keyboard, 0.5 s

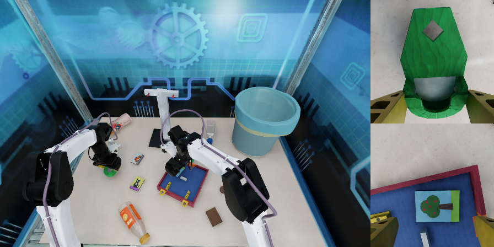R -45 724 430, -25 95 19, 61 0 79, 74. L -370 752 434, -2 100 -6, 98 0 -22, 56. Camera 807, -1 72 69, 100 1 0

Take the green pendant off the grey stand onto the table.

R> r1 L> f11 x42
